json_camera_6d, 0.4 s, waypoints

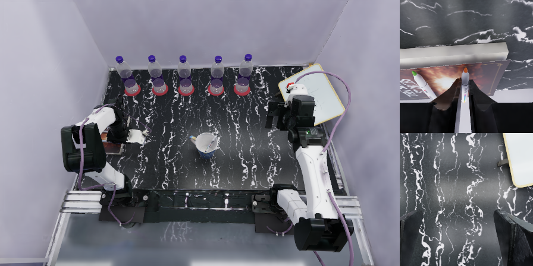R 308 -56 862, 4 -41 91, 100 2 -4, 90. L -382 39 1044, -8 50 86, -12 85 -51, 9. Camera 958, -3 -49 -87
{"right": {"position": [0.308, -0.056, 0.862], "rotation": [-0.001, -0.911, -0.413, 0.999, 0.018, -0.040], "gripper": 0.090}, "left": {"position": [-0.382, 0.039, 1.044], "rotation": [0.989, 0.144, 0.011, -0.119, 0.853, -0.507], "gripper": 0.009}}

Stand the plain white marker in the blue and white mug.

{"right": {"position": [0.308, -0.056, 0.862], "rotation": [-0.001, -0.911, -0.412, 0.999, 0.016, -0.039], "gripper": 0.091}, "left": {"position": [-0.323, 0.008, 0.990], "rotation": [0.995, 0.005, -0.099, -0.046, 0.907, -0.419], "gripper": 0.000}}
